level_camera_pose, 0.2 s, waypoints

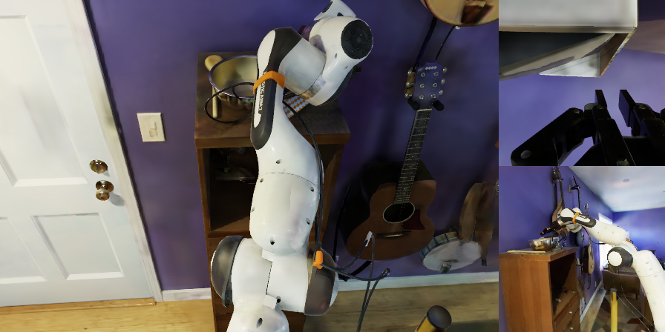R 118 494 1002, -24 43 87, -95 5 -29, 20. Camera 1212, 1 69 73, 100 -1 0
R529624500476543587405505471020

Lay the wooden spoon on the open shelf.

R518619484481549585403502477020
